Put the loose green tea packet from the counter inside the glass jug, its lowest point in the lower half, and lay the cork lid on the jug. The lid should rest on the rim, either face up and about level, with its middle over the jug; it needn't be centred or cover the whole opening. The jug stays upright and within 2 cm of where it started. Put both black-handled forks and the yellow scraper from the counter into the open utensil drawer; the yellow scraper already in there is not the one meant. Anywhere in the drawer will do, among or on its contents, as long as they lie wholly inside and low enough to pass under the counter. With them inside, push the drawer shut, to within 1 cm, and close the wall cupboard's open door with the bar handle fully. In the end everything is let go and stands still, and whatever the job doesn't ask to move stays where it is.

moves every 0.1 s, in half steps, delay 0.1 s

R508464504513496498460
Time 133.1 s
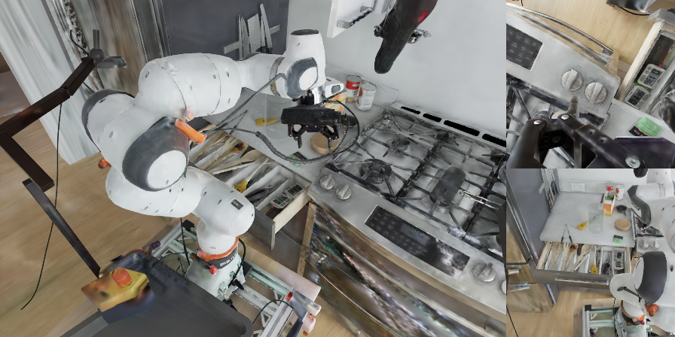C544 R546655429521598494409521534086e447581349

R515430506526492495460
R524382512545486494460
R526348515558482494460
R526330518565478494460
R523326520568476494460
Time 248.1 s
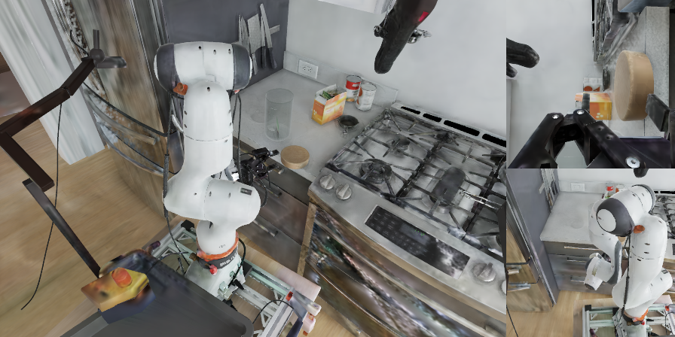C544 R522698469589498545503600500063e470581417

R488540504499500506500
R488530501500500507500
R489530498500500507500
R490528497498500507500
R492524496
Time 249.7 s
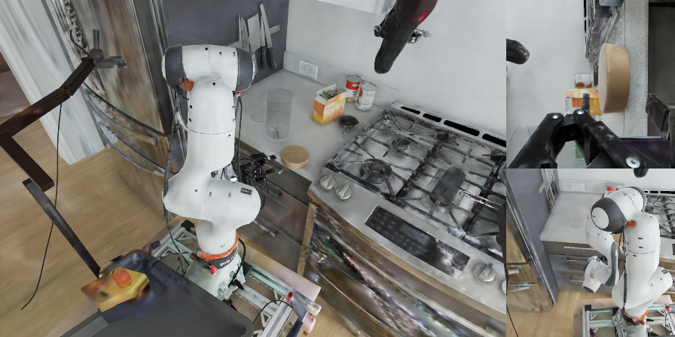C544 R520705470589500546500600500063e471586425

R502494499
R500494500
R500496500
R499496498
hold
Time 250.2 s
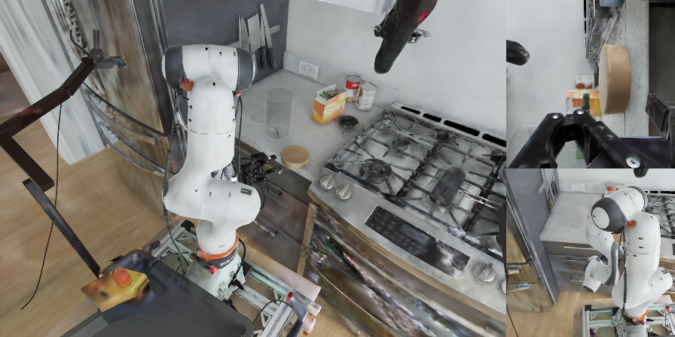C544 R520705470589500546500600500063e472586424

hold
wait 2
R512504506
R524510512
R536512521
R543516528
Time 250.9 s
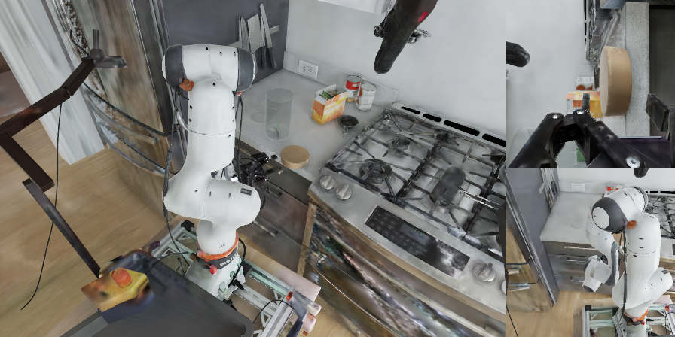C544 R522704470589500545500600500063e472586424

R547516533
R545516534
R537516530
R530516527
R525516524
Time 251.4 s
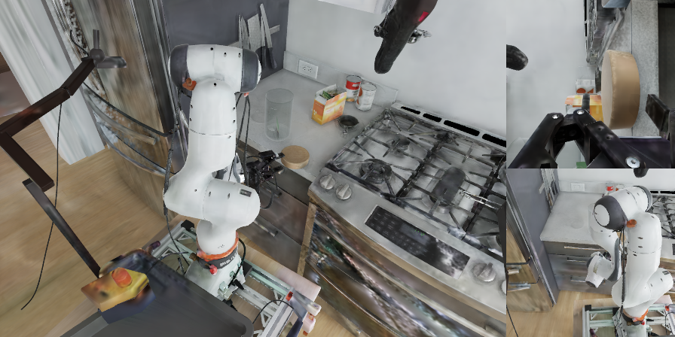C544 R529704473590500544500600501063e475586424

R521516522
R517518520
R510518517
R508518517
R506518515
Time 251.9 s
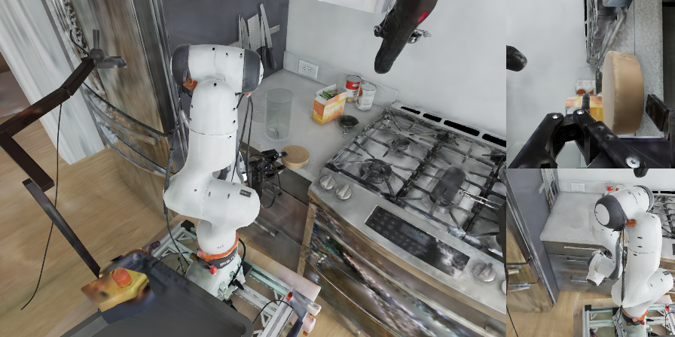C544 R531704474590500544500600501063e476586424

R506518515
R506518515
R507516512
R503514508
R501508504
hold
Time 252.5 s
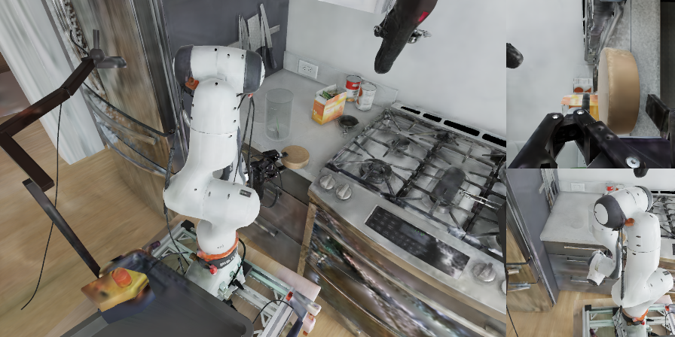C544 R532706476589500545500600499063e477587426

hold
R500494500
R499494498
R499494498
R499494498
R499494498
R499494498
R499494498
R499494498
R499492498502500499460
R499492498502500499460
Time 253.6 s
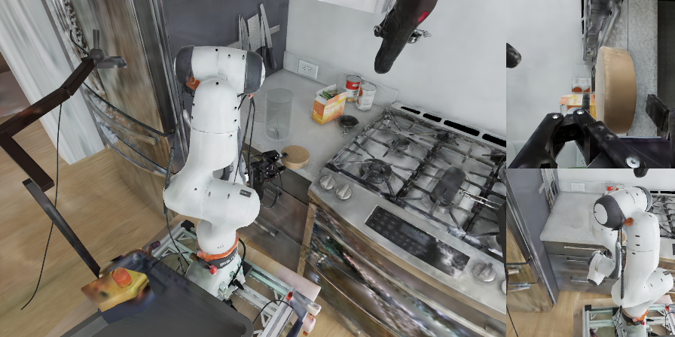C544 R532707476589501545500600499062e478588427

R499492498502500499460
R499494498502500499460
R499496498502500499460
R498496497501500502465
R499478498501500502468
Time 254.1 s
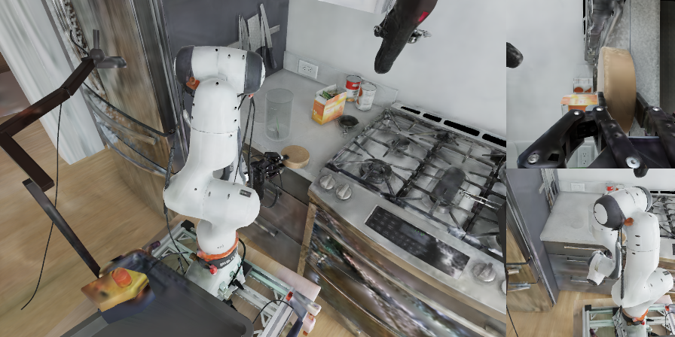C544 R532706476589500545500600500032e477587426

R499460498501500502468
R498436497500502500468
R496420495
R492388493498508504490
R487362490498514504490
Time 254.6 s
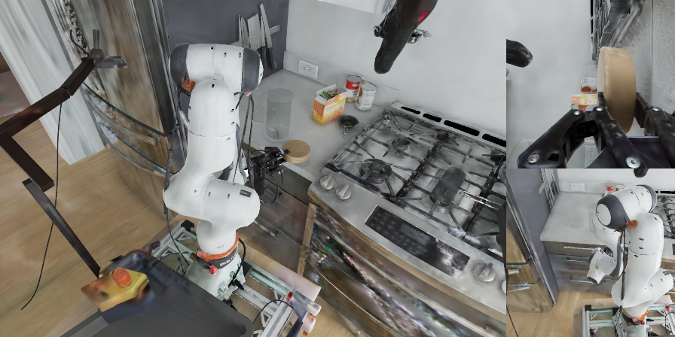C544 R532699477589498545502600501032e475583419

R481338492499516506490
R476326495499514506490
R468324504499510506490
R462328509499508506490
R448344531498504504490
